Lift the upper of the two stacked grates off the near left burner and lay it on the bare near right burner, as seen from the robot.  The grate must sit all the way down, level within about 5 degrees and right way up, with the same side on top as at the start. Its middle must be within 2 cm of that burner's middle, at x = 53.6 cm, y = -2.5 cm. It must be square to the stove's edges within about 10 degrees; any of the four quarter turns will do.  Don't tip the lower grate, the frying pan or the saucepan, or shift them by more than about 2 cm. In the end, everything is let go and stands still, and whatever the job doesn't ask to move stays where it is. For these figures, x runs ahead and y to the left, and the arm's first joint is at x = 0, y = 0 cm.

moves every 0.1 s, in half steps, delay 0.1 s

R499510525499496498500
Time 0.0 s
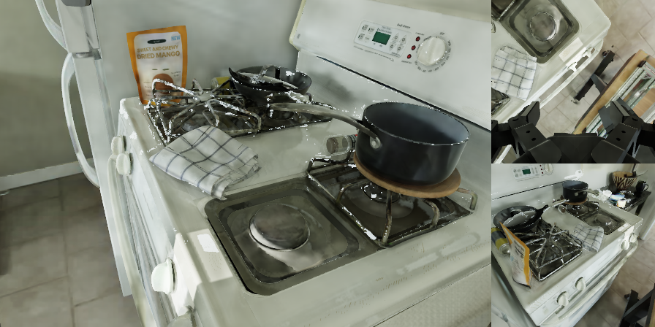C532 R473506328502600501472502404085

R499518548499490496500
R498534586499486496500
R498542602501484496500
R496550618501482496500
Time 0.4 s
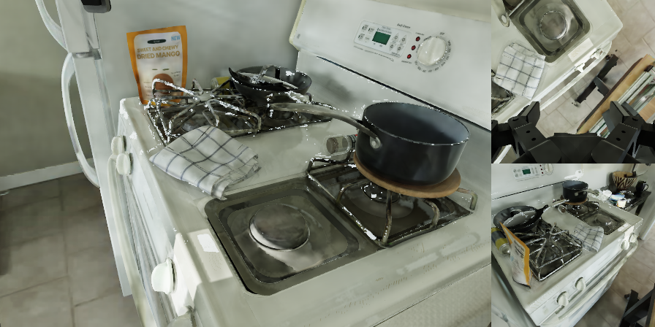C532 R474511341505600501480502402085

R496548616498480494500
R494550616498480494500
R494550616498480494500
R494550616498480494500
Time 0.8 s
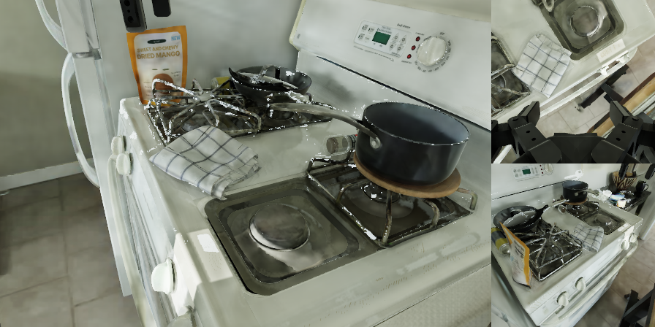C532 R473519362510600502492503400085

R494550616498478492500
R496548616498478492500
R496546616500478492500
R496546616498478494500
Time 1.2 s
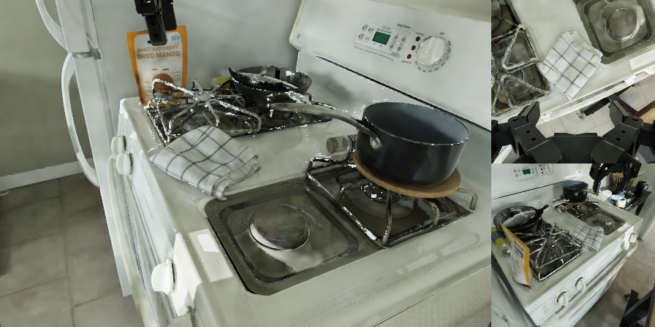C532 R473527384514599503506502400085

R496548616498478494500
R498548615498480494500
R498548615500480492500
R498552615500482492500
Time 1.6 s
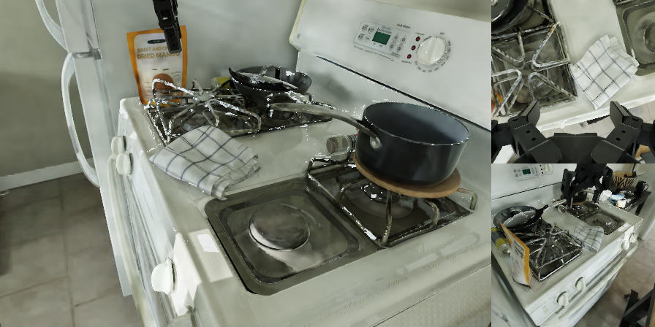C532 R473535405518598505519502402085

R499556613498482494500
R502560599499486496500
R504562586499488496500
R505560553499494498500
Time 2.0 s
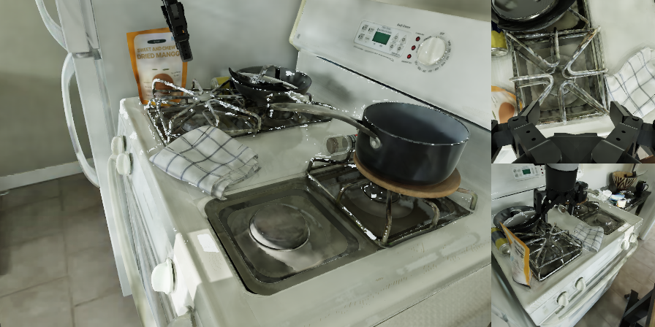C532 R473545424521597507529501404085

R508556527
R506534505
R500518500
R497506497
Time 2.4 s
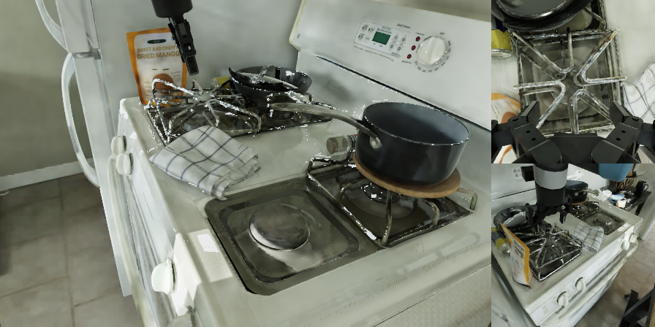C532 R474551428521597507530501405085

R497506497
R497506497
R497506497
R499504498
R499504498
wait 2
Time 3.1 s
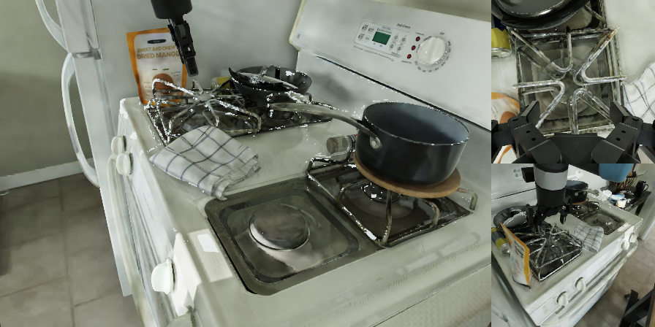C532 R474552428521597507530500405085

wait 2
R508524498502498506500
R516548497503496512500
R515568502506494515500
R510570505506494515500
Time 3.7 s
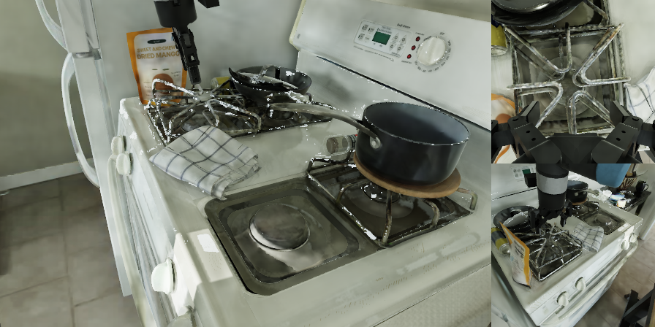C532 R476559427515598509532504405085

R506562507505496511500
R506552505502498508500
R507534504
R510524505
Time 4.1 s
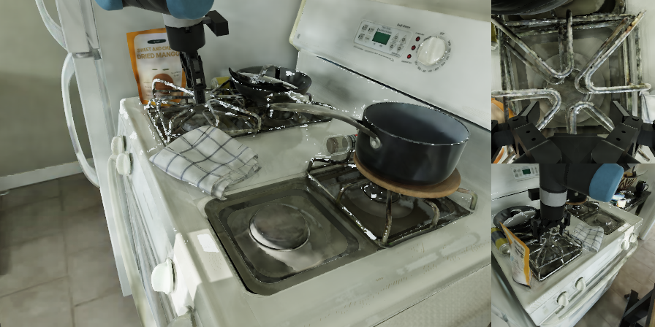C532 R477569428510599511533508406085

R509510504
R505504503
hold
hold
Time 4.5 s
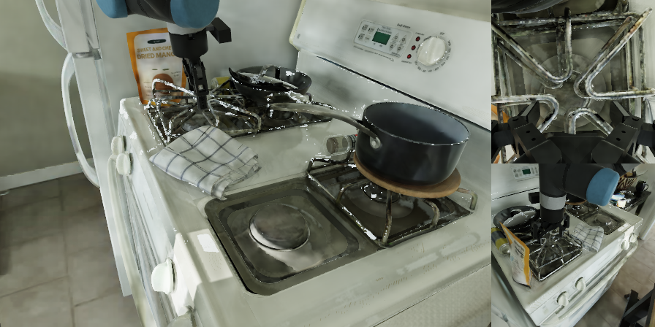C532 R478570429510599511533507406085

hold
R501498502500500500460
R501498502500500500460
R501498502500500500460
R500500500499500498460
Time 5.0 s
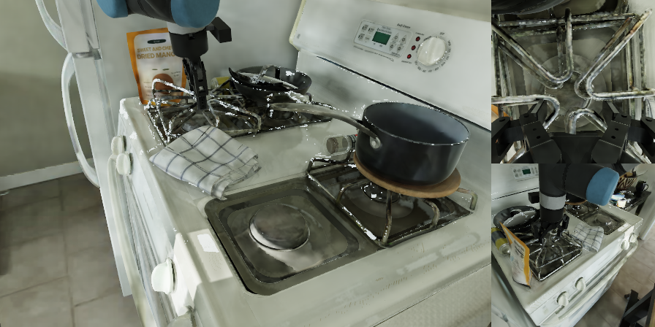C532 R478570429510599511533507406064

R500500500500500500460
R500500500500500500460
R500500500500500500460
hold
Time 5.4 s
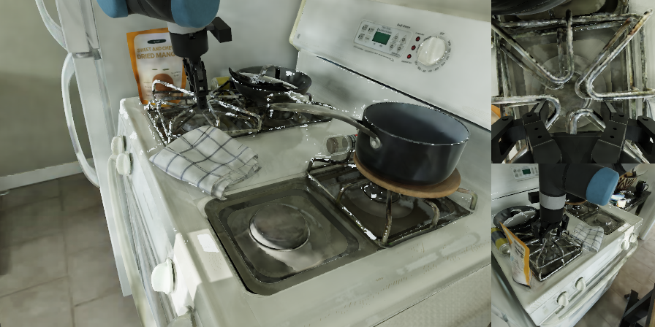C532 R478570429510599511533507406063

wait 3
R498494499
R495488497
R490478495499500496490
R486472494497500490490
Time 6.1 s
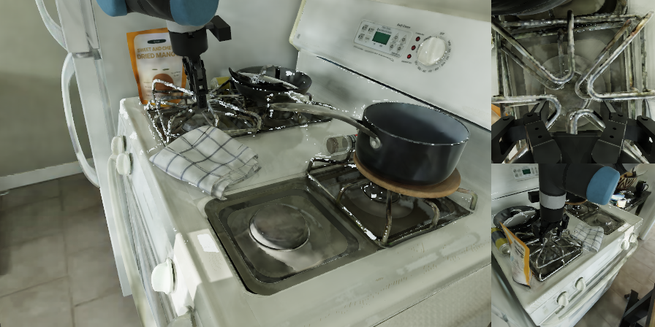C532 R477569429511599511533507406062

R478462490494500485490
R476458488493500483490
R475456486496500485490
R478460488497500488490
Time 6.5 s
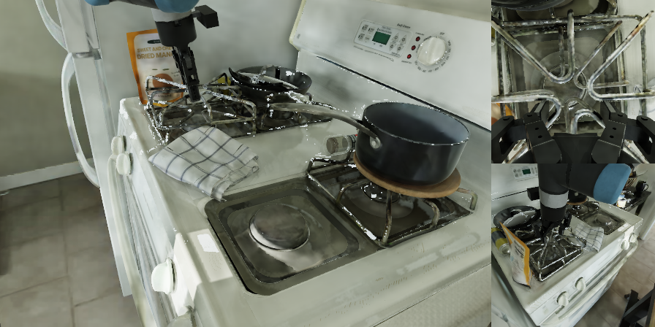C532 R473563426519598507533500406062

R486472494500500494490
R496484499
R500492500
R502492499
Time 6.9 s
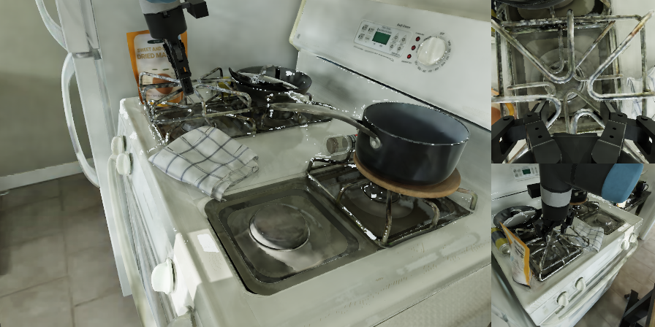C532 R471561426521597506533499406062

R502492499
R502492501
R502494501
R502496499
